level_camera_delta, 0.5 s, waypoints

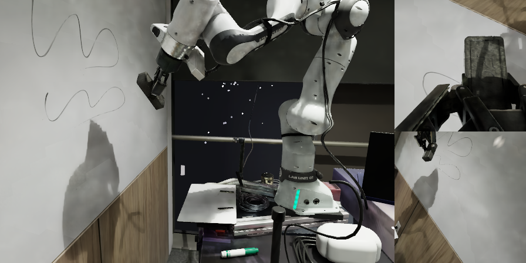R -145 44 824, -47 72 51, -1 57 -82, 47. Camera 526, 0 21 98, 100 0 0

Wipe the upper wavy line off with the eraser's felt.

R425370540514490526460
